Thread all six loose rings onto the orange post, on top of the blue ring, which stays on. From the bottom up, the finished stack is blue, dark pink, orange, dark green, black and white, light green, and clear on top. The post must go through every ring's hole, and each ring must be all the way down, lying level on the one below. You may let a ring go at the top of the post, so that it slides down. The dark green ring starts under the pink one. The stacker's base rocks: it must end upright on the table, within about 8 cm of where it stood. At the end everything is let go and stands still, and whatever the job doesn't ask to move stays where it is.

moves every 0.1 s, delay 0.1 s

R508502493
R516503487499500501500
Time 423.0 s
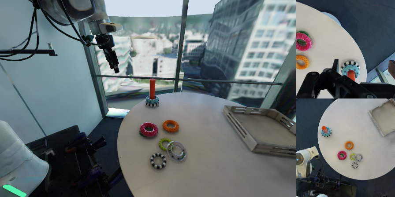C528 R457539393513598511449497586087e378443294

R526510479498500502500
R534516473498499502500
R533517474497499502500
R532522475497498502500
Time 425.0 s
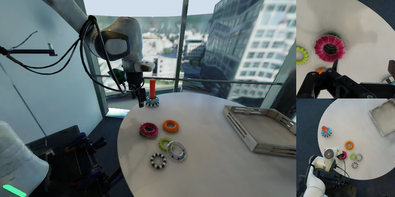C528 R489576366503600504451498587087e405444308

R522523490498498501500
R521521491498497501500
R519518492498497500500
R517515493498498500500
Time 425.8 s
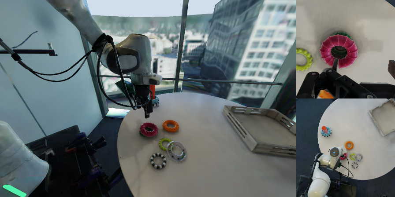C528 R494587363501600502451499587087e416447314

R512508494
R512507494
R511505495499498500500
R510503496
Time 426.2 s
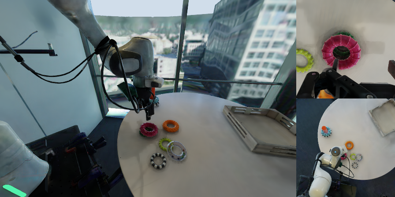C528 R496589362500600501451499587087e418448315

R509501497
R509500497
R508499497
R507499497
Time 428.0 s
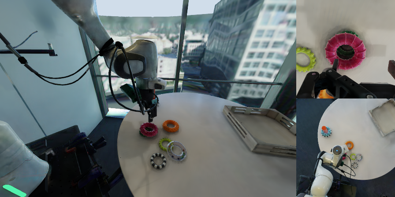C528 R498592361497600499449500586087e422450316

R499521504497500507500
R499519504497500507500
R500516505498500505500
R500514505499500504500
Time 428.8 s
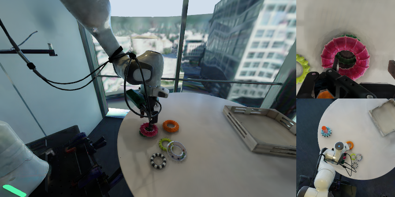C528 R497600360488599493449500586087e429455321

R499508504
R499506504
R499504504
R499502504
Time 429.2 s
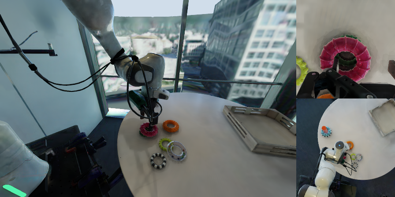C528 R497602360486599492449500586087e431456322

R499501504
R499501504
R498501504
R498501504
R499501503
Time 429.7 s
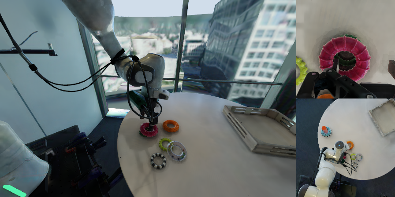C528 R497602361486599492449500586087e431456322

R499501502
hold
hold
hold
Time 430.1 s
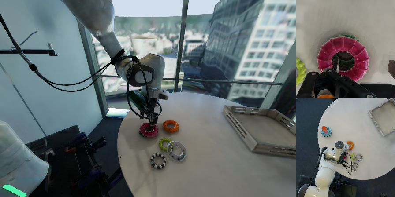C528 R497603361486599493449499586087e431456322

R501499500501500500460
R501499500501500500460
R501499500500500500460
R500499499500500499460
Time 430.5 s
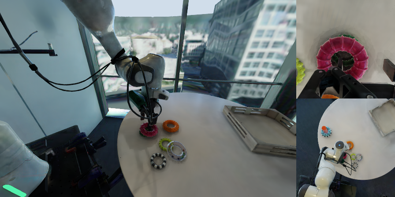C528 R497602362486599493449498586063e431456322

R500500499500500500460
R500500499500500500460
R500500499500500500460
R500500500500500500468
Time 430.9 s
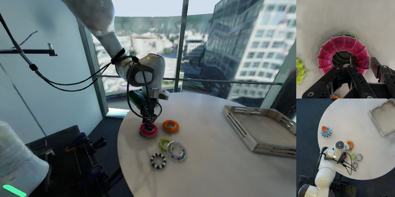C528 R497602362486599493450498586028e431456322

R500500500500500500471
R500500500500500500471
R500492500500500500471
R500485501
R500469506
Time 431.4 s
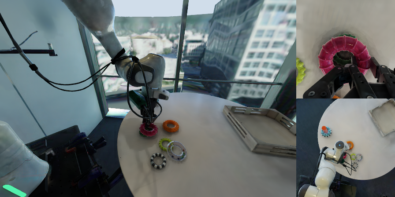C528 R497602362486599494450498586028e431456321

R500454510
R500439520500500498490
R501430528501501497490
R500429537501501496490
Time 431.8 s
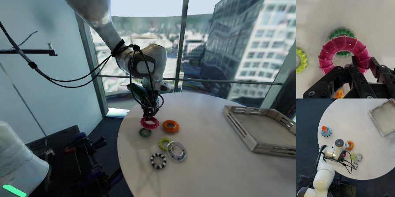C528 R499589367487599495448498585028e426453320

R500432544500502497490
R500439550500503497490
R502445554500503497490
R504451558500503497490
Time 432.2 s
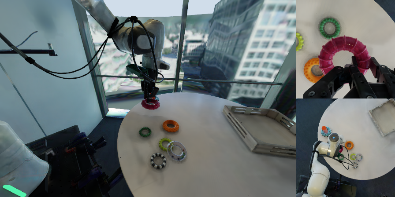C528 R500569381490599497447498585028e420450319

R506455560500503497490
R507465556499504497490
R508475552499504498490
R510482548498503498490
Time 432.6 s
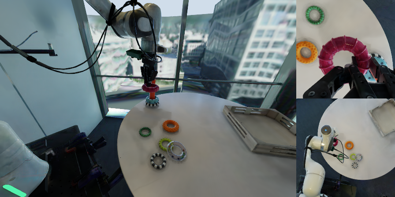C528 R500556399493600500447497585028e420451322

R510491534497503499490
R510494535497503498490
R511494538497503497490
R511492543497503497490
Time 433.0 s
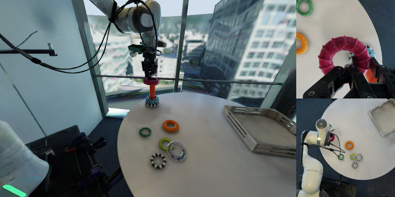C528 R501552410494600500447496585028e423454327

R509494535497503497490
R509497534497503497490
R509500531498503497490
R508501529498503497490
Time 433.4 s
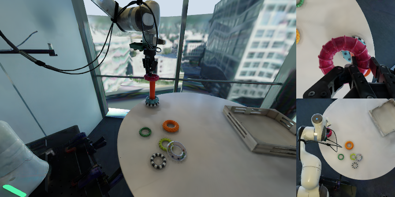C528 R502550420495600501447497585028e426457331

R507501525497503497490
R506502521497503497490
R506502518497503497490
R505502516497503497490
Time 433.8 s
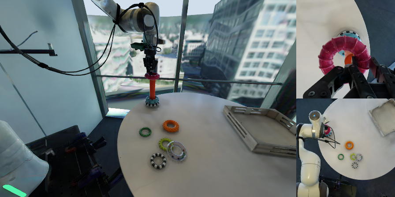C528 R503551427497600502447497585028e428460335

R505502514497503497490
R504502513498503497490
R503502509498503497490
R503503509497503497490
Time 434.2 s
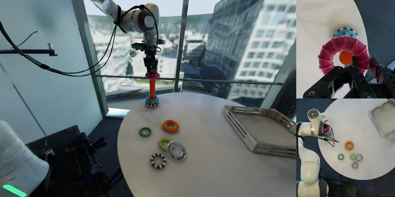C528 R504551430497600502447497585028e429462337

R503503510497503497490
R503503510497503497490
R503503507497503498490
R502502504497503498490
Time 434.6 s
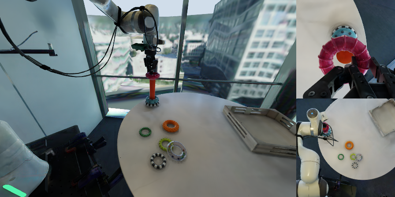C528 R504551432498600502447497585028e430463338

R502501503497502498490
R502501502497502498490
R501501502497502498490
R501501502498502498490
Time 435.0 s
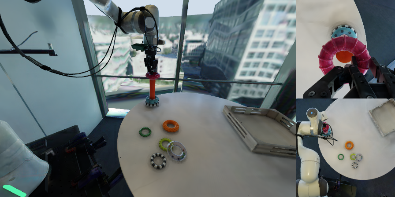C528 R504551432498600501448498585028e430464339

hold
hold
R502500499
R502500498
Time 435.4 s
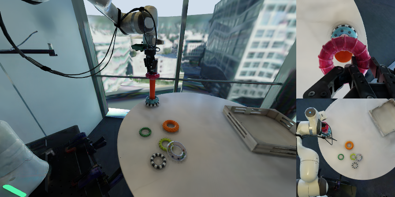C528 R504552433500600500449500586028e430464339

hold
hold
hold
hold
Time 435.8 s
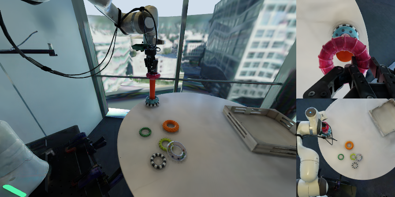C528 R505552433500600500449500586028e430465340

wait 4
R498502499
R496504499
R496508499
R496510498
R497510499
R498510499
R499511500
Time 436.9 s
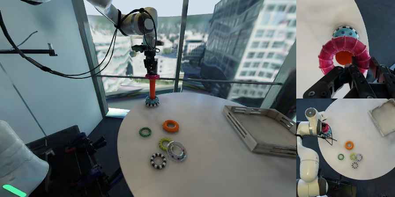C528 R504554432499600499449500586028e430465340

R500510501
R500509501
R500508501
R500506501
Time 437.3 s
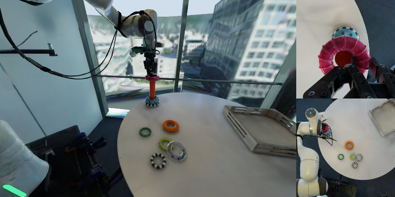C528 R504556432499600499449500586028e430465340

R500505501
R501504501
R501503501
R500502500
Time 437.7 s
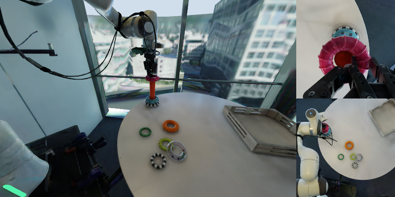C528 R504557432499600499449500586028e430465340

hold
hold
R499498499
R499498499
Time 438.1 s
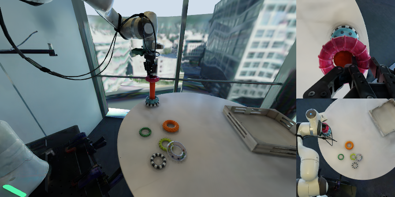C528 R504558432500600500449500586028e430465340

R499498499
R499498498
R499498498
R499498499
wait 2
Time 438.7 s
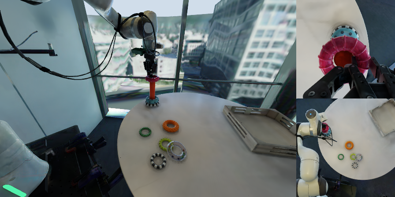C528 R504557432500600500449500586028e430465340

hold
hold
R500501500500500500540
R500500500500500500540
R500500500500501500540
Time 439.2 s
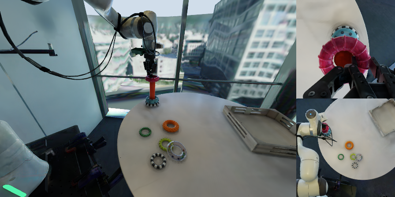C528 R504557432500600500449500586036e430464340

R500500500500501500540
R500500500500500500540
R500500500500500500531
R500500500500500500521
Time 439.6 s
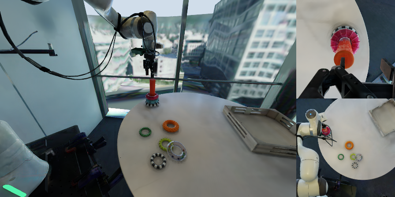C528 R504557432500600500449500586075e430464340

R500500500500500500511
hold
hold
hold
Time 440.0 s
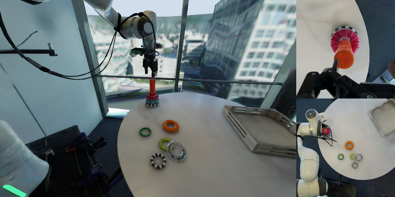C528 R504557432500600500449500586087e430464339

R503497491
R506494483
R511494470
R513494460
R512496463
R511500461
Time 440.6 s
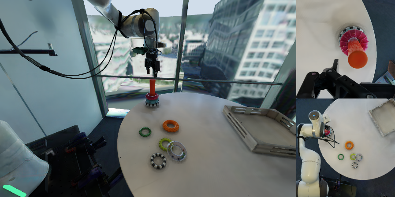C528 R508555423501600499452501588087e429461335

R510503460501497501500
R509505459501497501500
R510508458502497501500
R510509457502497501500
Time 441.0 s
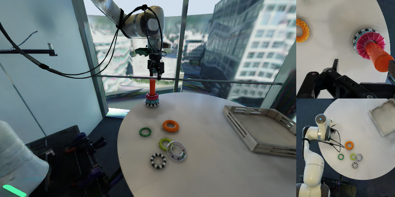C528 R513557410501600498452502588087e428458330

R510510459502497501500
R510512460502497501500
R510515461503497501500
R509516463503497501500
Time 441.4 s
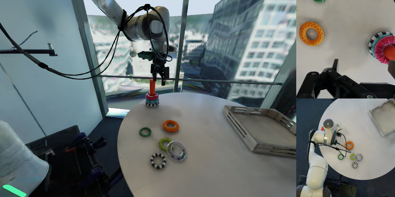C528 R518561397501600498452503588087e428456326

R509519464503497501500
R509521465502497501500
R509522467502496501500
R509526470502496501500
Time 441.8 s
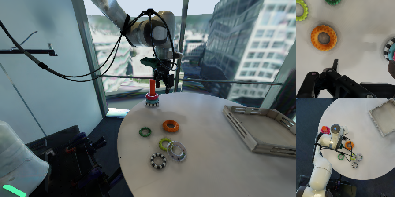C528 R521567384501600498452502588087e429455323

R509530472503497501500
R510532475503497501500
R510538480503497501500
R510543484502497501500
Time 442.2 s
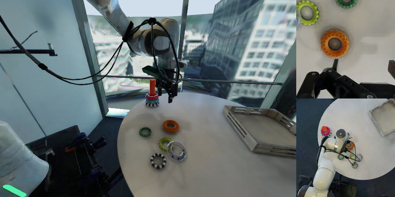C528 R523576374501600498451502587087e431456321

R510545488502497501500
R509547492502497501500
R509545496502497501500
R509539499502497501500
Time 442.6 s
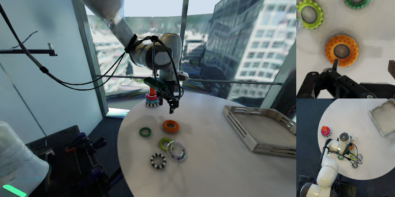C528 R525589369500600498451502587087e435459322

R508533502502498501500
R508527503502498500500
R508523504502498500500
R507519504502498500500
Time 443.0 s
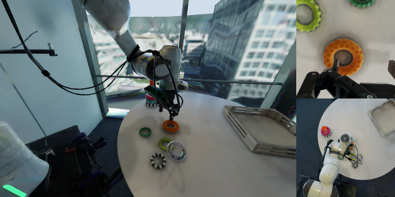C528 R525597369500600498451502587087e439462324

R507517504502498500500
R506515504502498501500
R506515504502498501500
R507514504502498501500
